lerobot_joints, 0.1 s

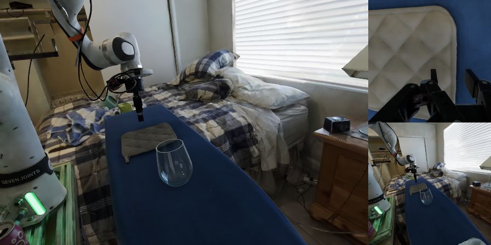R joints 11 3 20 -140 -16 131 56, 384 194 42, -6 -25 -97, 20 95 -26, 42. Camera 201 -654 341, 38 85 -37, 89 -45 -11
{"j1.pos": 10.9, "j2.pos": 3.4, "j3.pos": 20.4, "j4.pos": -139.9, "j5.pos": -16.2, "j6.pos": 130.5, "j7.pos": 55.8, "grip.pos": 48}

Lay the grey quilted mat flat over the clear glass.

{"j1.pos": 9.9, "j2.pos": 2.2, "j3.pos": 19.9, "j4.pos": -144.0, "j5.pos": -14.1, "j6.pos": 137.8, "j7.pos": 52.5, "grip.pos": 48}
